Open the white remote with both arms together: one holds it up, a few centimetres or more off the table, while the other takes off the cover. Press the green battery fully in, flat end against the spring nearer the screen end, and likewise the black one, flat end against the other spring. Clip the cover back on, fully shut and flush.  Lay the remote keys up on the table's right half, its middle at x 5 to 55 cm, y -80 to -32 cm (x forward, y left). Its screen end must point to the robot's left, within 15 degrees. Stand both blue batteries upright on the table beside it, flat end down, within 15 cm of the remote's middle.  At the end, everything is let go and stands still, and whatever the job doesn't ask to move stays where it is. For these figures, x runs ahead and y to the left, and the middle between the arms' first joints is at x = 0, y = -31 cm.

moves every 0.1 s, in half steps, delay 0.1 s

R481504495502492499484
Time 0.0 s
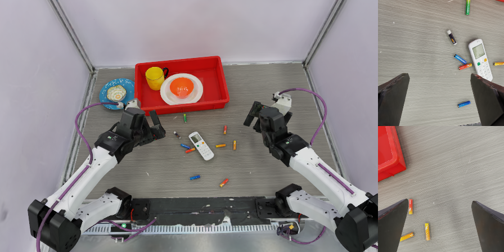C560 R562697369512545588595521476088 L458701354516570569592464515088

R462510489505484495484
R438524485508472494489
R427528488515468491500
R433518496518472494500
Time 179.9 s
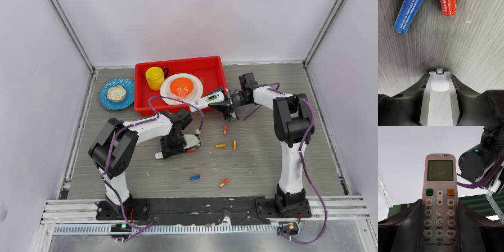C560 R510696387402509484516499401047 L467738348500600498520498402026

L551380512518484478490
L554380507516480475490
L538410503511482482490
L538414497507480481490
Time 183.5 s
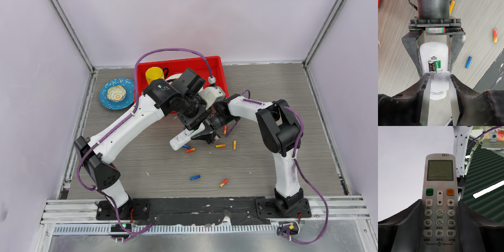C560 R491696349414510450550500414047 L500681351545586525551499414026

R501498502 L490514508
R500498502 L492508506
R499498504 L497504503
hold
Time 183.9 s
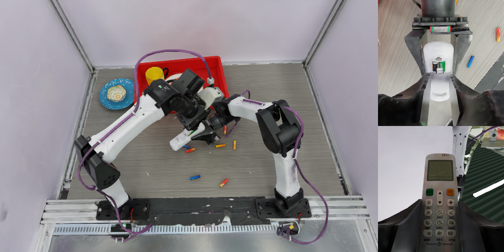C560 R491696349414510450550500414047 L498683352543587525552499414026

hold
hold
hold
hold
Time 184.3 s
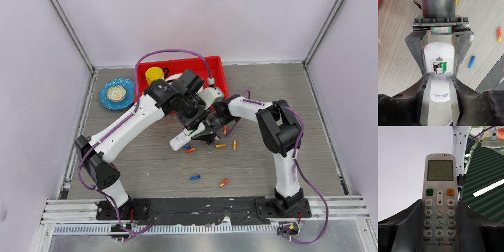C560 R491696349414509450550500414047 L498683352544586525551499414026

L501504502
L505508503
L507514506
L509518506
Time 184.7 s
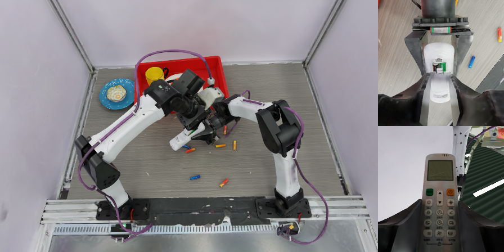C560 R491696349414509450550499414047 L499683353544586525551499414027

L509518506
L507512506
L505508503
L502508500
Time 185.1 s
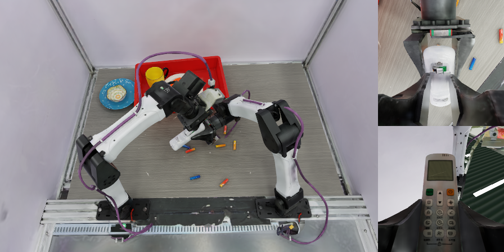C560 R491696349414509450550500414047 L499685353544586525551499414027

L499510498
L497508497
L495508497
L495508497
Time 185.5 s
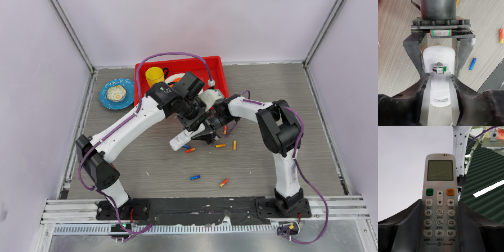C560 R491696349414510450550500414047 L499686353544586525551499414027

L495508497
L493510496
L492508498
L493506496
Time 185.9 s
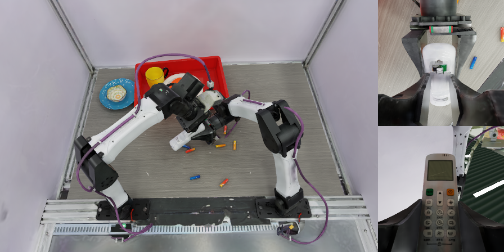C560 R491696349414510450550500414047 L498687352543586525551500414027

L493502494
L493502494
L493502494
L493502494
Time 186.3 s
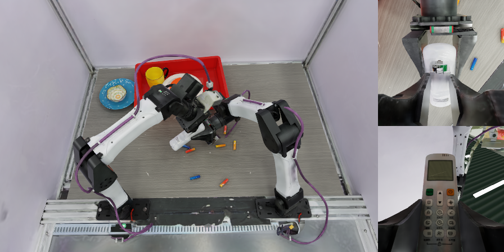C560 R491696349414510450550500414047 L498687352544586526551500414026

L493504494
L495504495
L495504495
L495504495
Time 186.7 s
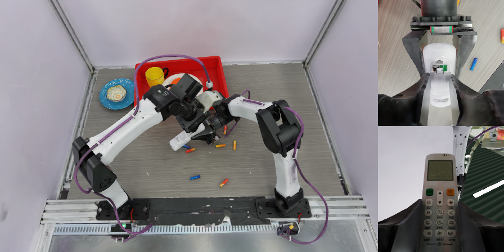C560 R491696349414510450550500414047 L498687353544586526551500414026

L495504495
L495504495
L495504495
L495504495
L495504495
L495504495
L495504495
L495504495
L497504497
L497502497
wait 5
L505506503
L513512507497500503490
L513512507
L511512507
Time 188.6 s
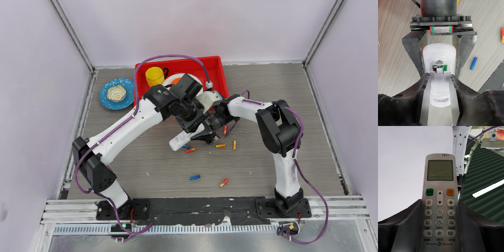C560 R490696349414510450551500414047 L498687352544586526551500414026

L511510507498500501514
L511508507500500502510
L511508507500500502507
R502504499 L521498515505500495500
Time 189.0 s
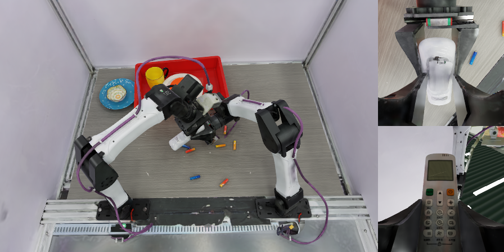C560 R490695349414508449551500414047 L496689351540589522551498414037

R502506499 L522492520508500494500
R502506499 L522492520508500494500
R500506498 L517482516508500492500
R499506496 L510470511508498492500
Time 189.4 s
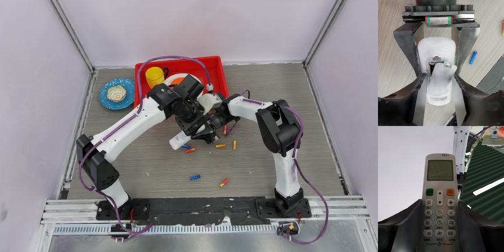C560 R491695350414508450550500413047 L496689351540589522551498414036

R499506496 L501458506510498492500
R499506496 L498448501511498490500
R497508495 L494456501508498494500
R497508495 L493466496505498495500
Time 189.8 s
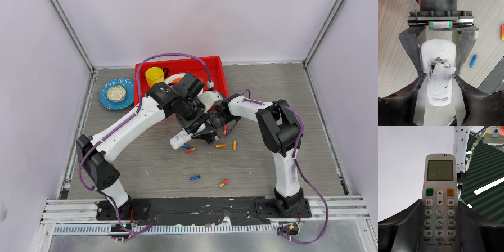C560 R491695350414507450550499413047 L498687352542588524551499414036

R499508498 L491472494505498497500
R499508498 L491476494
R500508500 L489478493
R500508500 L489478493
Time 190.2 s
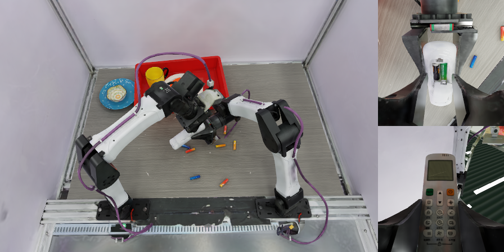C560 R491695350414507450550499414047 L498686353542587525551499414036

R500508500 L491478494
R500508500 L493478494
R500506500 L495482497
R500504500 L498490500
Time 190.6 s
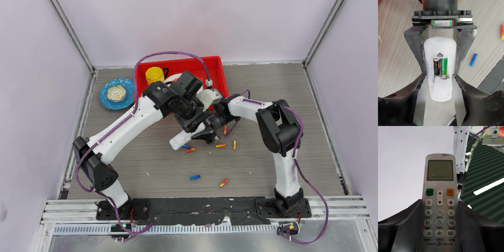C560 R491695350414508450550499414047 L496684352543587526552500414036

hold
L502506500
L502506500
L502506500
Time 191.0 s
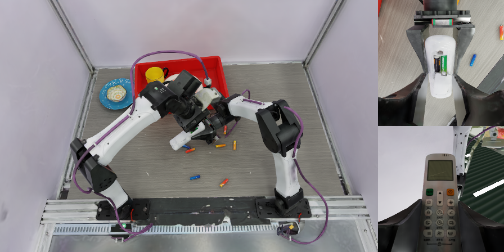C560 R491696349414509450550500414047 L496682352543586527552501415036

L501506502
L501506502
L502506500
L502506500
L502506500
L501506502
L502506500
L502504500
L502504500
L501504502
L502504500
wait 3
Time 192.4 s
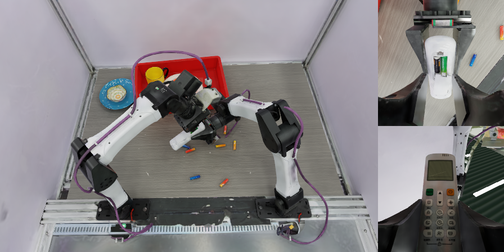C560 R491696349414509450550500414047 L496683352543586526552500415036

hold
L493508494496506507500
L488516489493512513500
L488516489493512513500
L485514486492514517500
L485506484492516515500
L483504484492518515500
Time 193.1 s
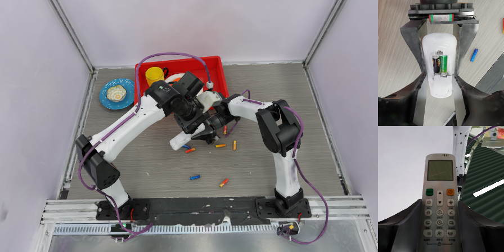C560 R491696349414509450550500414047 L495686351538590522550500413036

L482508479492518517500
L481510477491518518500
L483508477489518518500
L484506480492518515500
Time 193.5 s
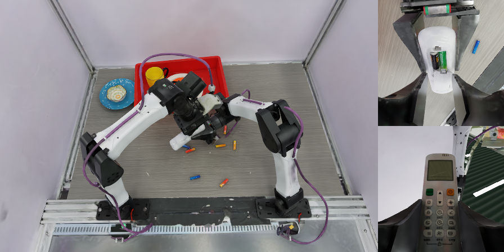C560 R491696349414509450550500414047 L494688350533593517546500411036

L487502485495514511500
L489498487496510507500
L492496490499508504500
L494496492499508504500
